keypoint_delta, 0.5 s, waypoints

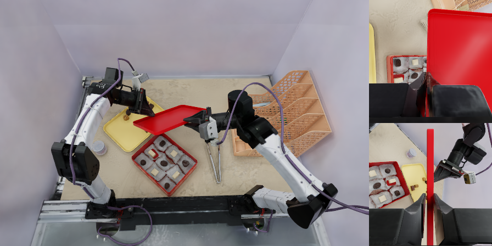R 20 622 369, -97 23 -2, -19 -75 64, 12. L -121 730 477, 81 56 18, 57 -65 -50, 2. Camera 979, 2 86 51, 100 -2 0

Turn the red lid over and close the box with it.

R497506503502510494497488513 L502499499499502498505496493
